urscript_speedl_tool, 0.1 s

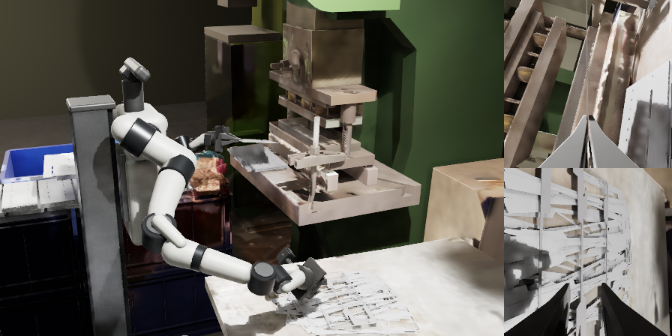R 187 841 1371, 55 59 59, 64 -75 15, 26. L -46 650 2081, 91 -7 -42, -4 96 -26, 1. Camera 915, 0 34 94, 100 0 0

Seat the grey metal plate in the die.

speedl(in_tool([0.100, 0.034, 0.120, 0.10, 0.28, -0.13]), a=5) # right
rq_move(180) # right
speedl(in_tool([0.054, -0.054, 0.043, 0.03, 0.24, -0.60]), a=5) # left
rq_move(255) # left
